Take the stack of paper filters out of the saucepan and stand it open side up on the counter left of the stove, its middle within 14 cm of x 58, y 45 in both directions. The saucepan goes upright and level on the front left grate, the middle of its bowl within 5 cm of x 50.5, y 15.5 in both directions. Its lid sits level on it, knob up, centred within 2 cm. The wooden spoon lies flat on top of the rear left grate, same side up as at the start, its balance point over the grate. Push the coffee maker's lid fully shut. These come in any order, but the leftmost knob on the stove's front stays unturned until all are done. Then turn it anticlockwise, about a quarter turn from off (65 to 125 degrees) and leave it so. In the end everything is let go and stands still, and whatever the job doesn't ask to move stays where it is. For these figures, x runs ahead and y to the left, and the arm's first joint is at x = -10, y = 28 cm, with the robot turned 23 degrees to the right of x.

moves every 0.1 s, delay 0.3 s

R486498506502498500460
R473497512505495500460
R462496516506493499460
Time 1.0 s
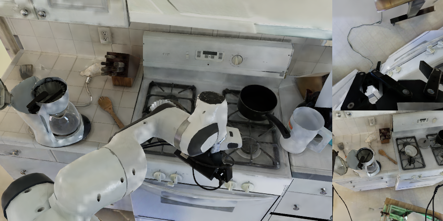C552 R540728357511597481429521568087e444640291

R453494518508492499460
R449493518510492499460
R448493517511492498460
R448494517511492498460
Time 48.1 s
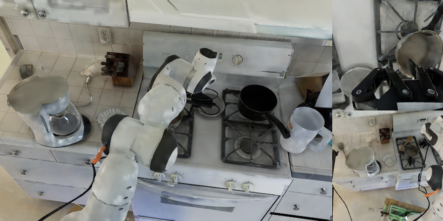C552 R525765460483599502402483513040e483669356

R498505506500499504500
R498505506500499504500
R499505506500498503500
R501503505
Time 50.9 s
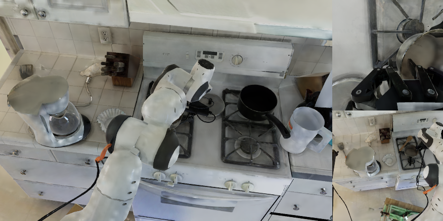C552 R521781461479598500403479511040e484676360

R499505505502500500473
R499505504502500500482
R499503503501500500492
R500503501
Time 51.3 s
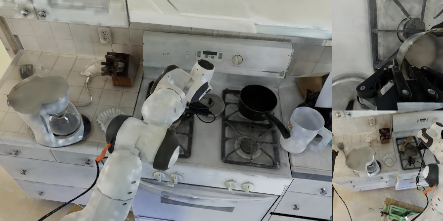C552 R521781462479598501403479511013e484676360

R500503501
R500503501
R500503501
R500503500
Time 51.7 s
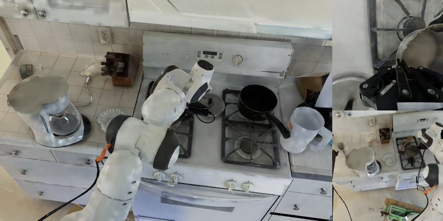C552 R521782463479598502403479511004e484676360

R500503499
R500503499
R500485499
R500467499
R500467499
R501467499
R501471497
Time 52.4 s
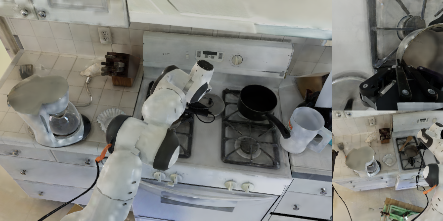C552 R521782463479598502403479511004e484676360

R500475495
R500478495
R500478494
R500480495
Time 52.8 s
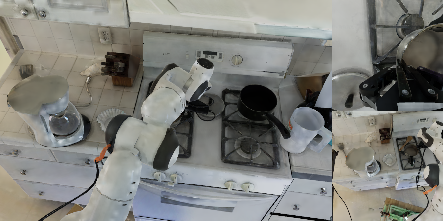C552 R521779464480598504403479511004e484675360

R500485496
R500493497
hold
R500505499
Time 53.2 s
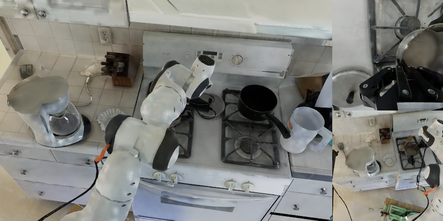C552 R521774463479598503403479511004e484674359

R500506500
R500505500
R500505501
R500504501
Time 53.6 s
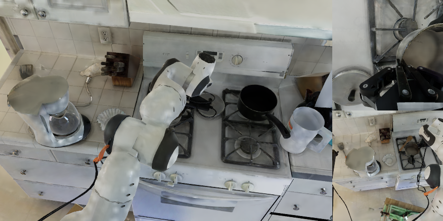C552 R521772463479598502403479511004e483673358

R500503501
R500501502
R501500502
R501500502
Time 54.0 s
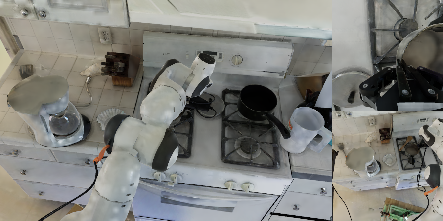C552 R521773462479598501403479511004e484673359

R501500502
R499500487501506500496
R497500472501512500496
R495499462500515500496
R491495451500517501496
R488491447501519501496
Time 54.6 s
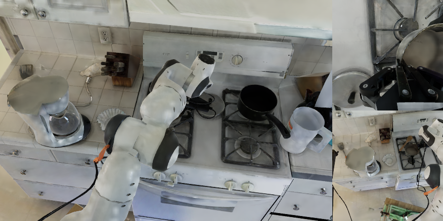C552 R521774462479598502403479514004e483673358

R488490457501514502496
R488494457501514502496
R489497461501513501496
R491501464501513501496
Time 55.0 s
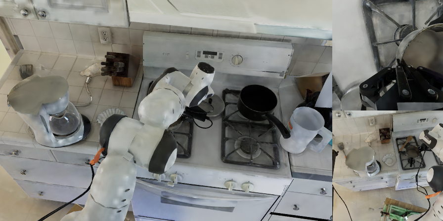C552 R521776453481598504406480528004e482666352

R493500473501509501496
R494502481502506501496
R496504488502505501496
R497505492502504501496
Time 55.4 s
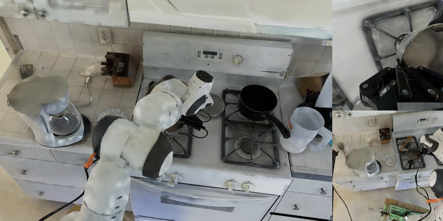C552 R519777444481598505410481538004e479660347

R497506494502503502496
R498505495502503502496
R499506496502503501496
R500507497502502501496
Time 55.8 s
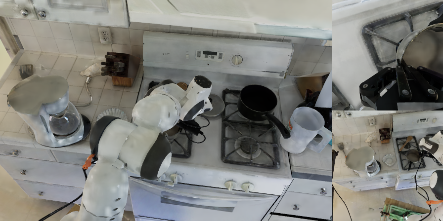C552 R518779441481598506411481541004e478658345

R500507498502502501496
R500506498502502501496
R500505498502502502496
R500505498
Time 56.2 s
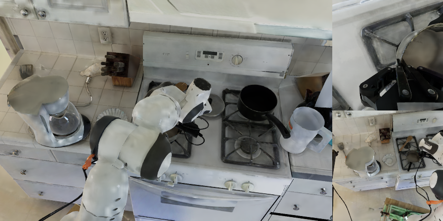C552 R518781440481598506411481542004e478658345

R500505498
R500505498
R500505498
R499505498
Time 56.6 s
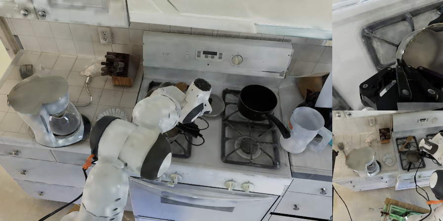C552 R518781440481598507412480542004e478658345

R499504498
R499504498
R499504498
R499504498
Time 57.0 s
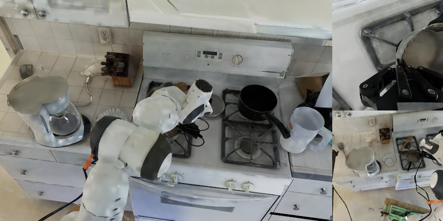C552 R518781440480598508412479543004e478658345

R499504498
R499504498
R499504498500499499532
R499504498500499499532
R499504498500499500531
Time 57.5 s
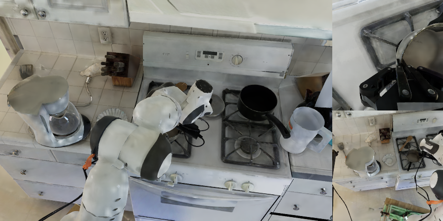C552 R518781440480598508413478543004e478658345

R499501500500499500522
R500497502500499500513
R501496503
R501496503
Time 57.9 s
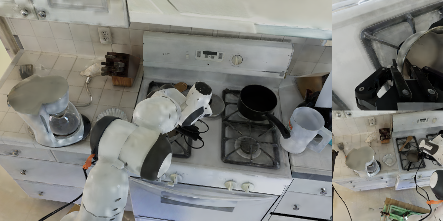C552 R517783439480598508412479543028e478658345

R501496503
R501496503
R501497502
hold
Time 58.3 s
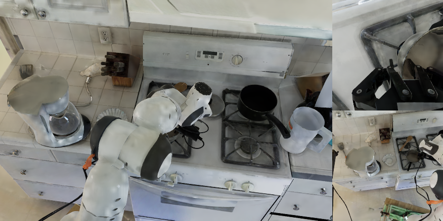C552 R517783439480598508412479542037e478658345

hold
R499500498
R503481496
R507461496
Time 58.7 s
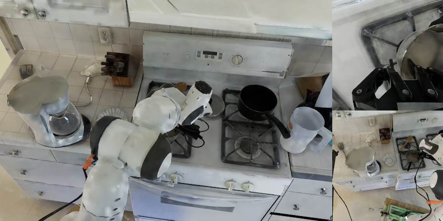C552 R518782440481598509412479542037e478658345

R515455504501501498517
R520455512503502495517
R524471522505502493515
R526486529505503491506
R528498532505503490500
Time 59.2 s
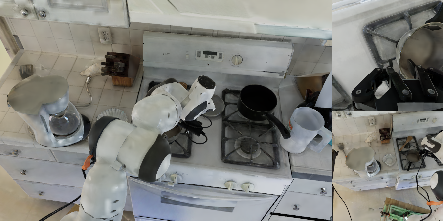C552 R520774441481598510412478542044e478657344

R532505538506504489500
R534508543506504489500
R534509544506504489500
R536508545507504488500
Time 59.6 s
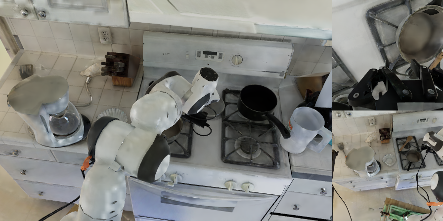C552 R526767447486598516411480542054e477656343

R536507546507504488500
R535506545507504488500
R536506546507504488500
R536507547508504488500
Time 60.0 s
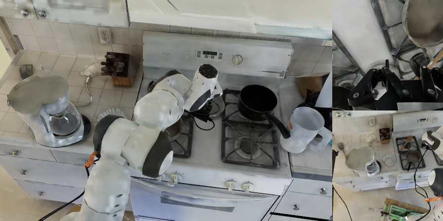C552 R535767460496597524411486543054e480662349

R536508546508504489500
R534511543507504490500
R531512539506504490500
R528512534506504491500
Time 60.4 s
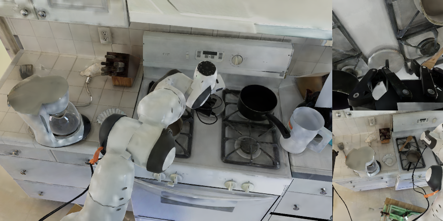C552 R543767471506595531411492544054e481668355

R521510525504503493500
R518509521504503494500
R517507518504503495500
R516506517504503495500
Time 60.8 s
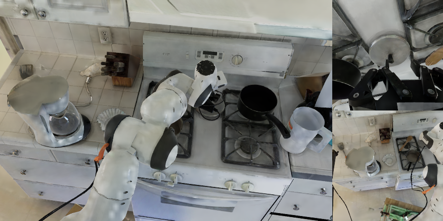C552 R549769481514592536411496546054e483675360

R515507515503502495500
R514508514503502495500
R513508513502502496500
R513508512503503496500
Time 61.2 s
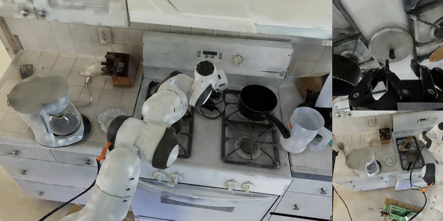C552 R552770485517591538412497547054e484679363

R513507512503503496500
R511506509502502496500
R509505507501502497500
R508504505501502497500
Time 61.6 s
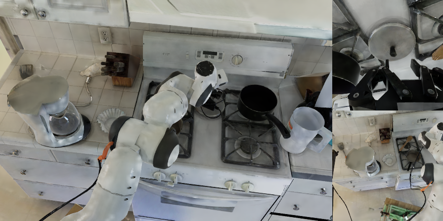C552 R554771488519590540412498547054e485682364

R507504503501502498500
R507504502501502498500
R507505502501502498500
R506504502
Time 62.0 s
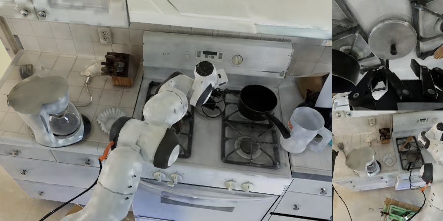C552 R555772489520589540412499547054e485684365

R504503501
R503502501
hold
hold
